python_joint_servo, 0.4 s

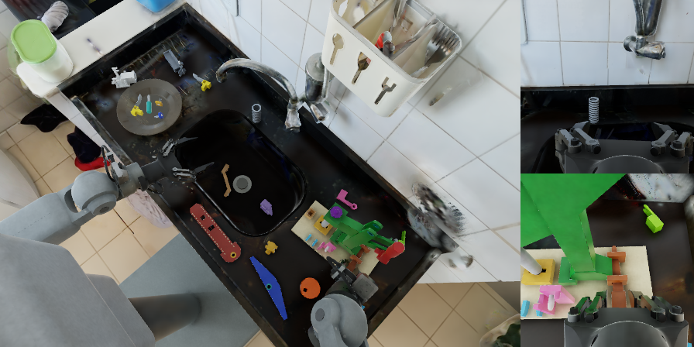R joints 34 26 -102 108 116 -11 34, 514 -288 187, 52 6 -85, 10 -100 -1, 33. L joints 97 -75 -34 -128 -12 17 2, 418 205 295, 95 -16 -27, -16 -99 3, 89. Camera 293 -157 1080, 23 25 -94, 73 -68 0
right.servo_j([0.598, 0.460, -1.787, 1.882, 2.026, -0.193, 0.590])
right.gripper.move(0.033)
left.servo_j([1.699, -1.308, -0.590, -2.238, -0.211, 0.304, 0.043])
left.gripper.move(0.089)

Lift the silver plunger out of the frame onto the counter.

right.servo_j([0.608, 0.448, -1.788, 1.896, 2.026, -0.203, 0.597])
right.gripper.move(0.034)
left.servo_j([1.683, -1.276, -0.619, -2.221, -0.238, 0.268, 0.093])
left.gripper.move(0.049)
